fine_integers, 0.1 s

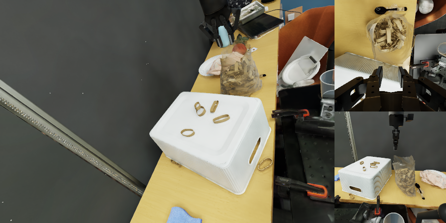R 569 -147 323, 0 0 -100, -98 -21 0, 29. Camera 295 380 577, 70 -43 -57, -71 -52 -48
56876,-14672,32279,24455,-19675,-37,2890

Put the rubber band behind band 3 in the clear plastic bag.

57291,-13591,31490,24368,-19787,-10,2897
